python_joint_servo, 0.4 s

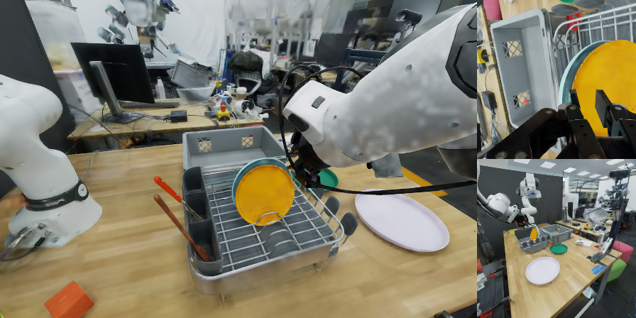R joints 17 8 26 -130 -81 143 27, 499 352 252, 71 -10 -70, -69 14 -71, 24. Camera 180 578 496, 80 -24 -54, -28 -96 2
arm.servo_j([0.302, 0.145, 0.453, -2.277, -1.405, 2.490, 0.480])
arm.gripper.move(0.024)

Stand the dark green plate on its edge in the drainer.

arm.servo_j([0.156, 0.208, 0.377, -2.179, -0.838, 2.410, 0.176])
